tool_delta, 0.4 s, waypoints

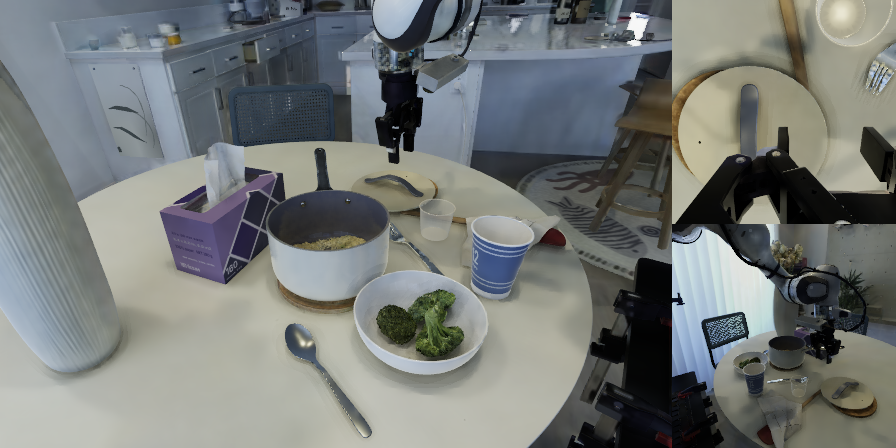R 124 288 760, 9 99 5, -60 9 -79, 58. Camera 435, -2 51 86, 100 3 0

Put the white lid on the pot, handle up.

R436428581498498498499
